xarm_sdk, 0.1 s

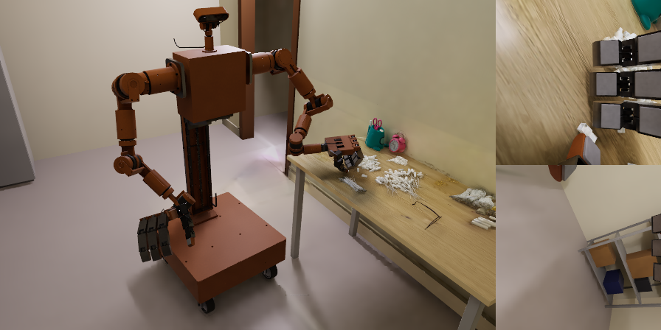R 505 -447 17, 58 15 -80, -16 98 7, 114, tips -129 -30 147, -226 -162 111, -205 -196 107, -176 -221 95. L 450 559 8, -7 5 -100, -24 97 7, 23, tips -133 68 121, -120 92 118, -96 118 121, -72 142 109. Base. Camera 1590 -905 987, -72 51 -47, 58 81 0
right.set_servo_cartesian([505.2, -446.8, 16.7, 175.3, 36.7, -173.5])
right.set_gripper_position(850)
right.move_thumb(-128.8, -29.7, 147.4)
right.move_index(-226.1, -162.1, 111.4)
right.move_middle(-205.2, -195.8, 106.8)
right.move_ring(-176.5, -221.2, 94.8)
left.set_servo_cartesian([449.9, 559.4, 8.3, 176.2, -3.4, -165.8])
left.set_gripper_position(163)
left.move_thumb(-132.7, 67.6, 121.3)
left.move_index(-120.5, 92.5, 118.1)
left.move_middle(-96.0, 118.5, 121.0)
left.move_ring(-72.2, 142.2, 109.4)
base.move(0.0, 0.0, 0.0)

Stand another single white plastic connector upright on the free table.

right.set_servo_cartesian([505.4, -446.5, 16.7, 175.4, 36.7, -173.5])
right.move_thumb(-128.9, -29.8, 147.3)
right.move_index(-225.5, -161.8, 111.9)
right.move_middle(-205.0, -195.7, 107.1)
right.move_ring(-176.3, -221.1, 94.9)
left.set_servo_cartesian([449.4, 559.8, 6.8, 176.0, -4.0, -165.9])
left.set_gripper_position(161)
left.move_thumb(-132.1, 67.9, 121.2)
left.move_index(-120.1, 92.2, 118.7)
left.move_middle(-96.1, 118.6, 121.0)
left.move_ring(-72.6, 142.6, 109.5)
